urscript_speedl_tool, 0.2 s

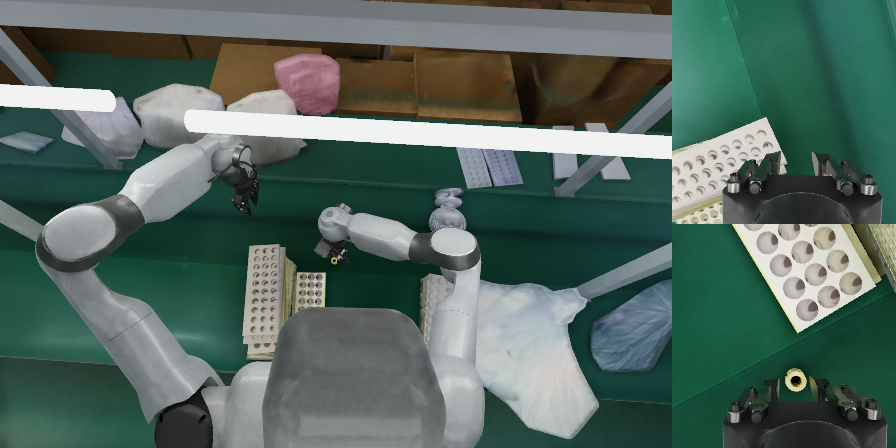R 3 1251 457, 1 100 0, -86 1 51, 37. L -242 971 517, 0 100 0, 36 0 93, 37. Camera 1280, 1 90 43, 100 -1 0

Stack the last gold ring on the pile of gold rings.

speedl(in_tool([-0.077, -0.001, -0.084, 0.00, 0.01, -0.02]), a=5) # right
rq_move(148) # right
speedl(in_tool([0.000, 0.000, 0.000, 0.00, 0.00, 0.00]), a=5) # left
rq_move(149) # left
